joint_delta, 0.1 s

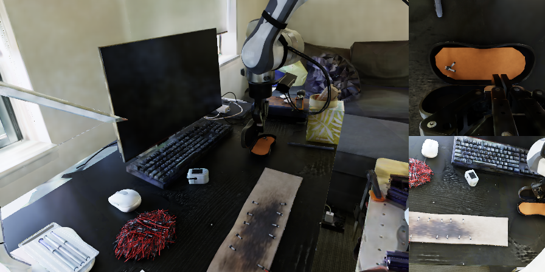R joints -23 22 -2 -128 -1 149 -29, 484 -224 90, -5 -1 -100, -13 99 0, 5. Camera 158 611 497, 50 -75 -44, -84 -54 -5

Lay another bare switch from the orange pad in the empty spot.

R500444499488498460499495
